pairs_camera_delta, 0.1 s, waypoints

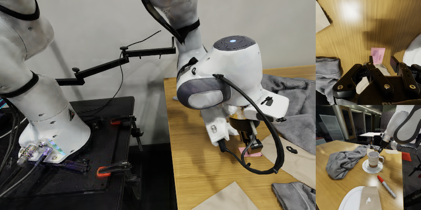R 282 125 485, 41 71 58, -1 -62 78, 46. Camera 459, -9 -77 -63

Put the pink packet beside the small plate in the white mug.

position x=+7 y=+11 z=+4 rotation rx=+0.7 ry=+1.8 rz=+0.2 grip=-1
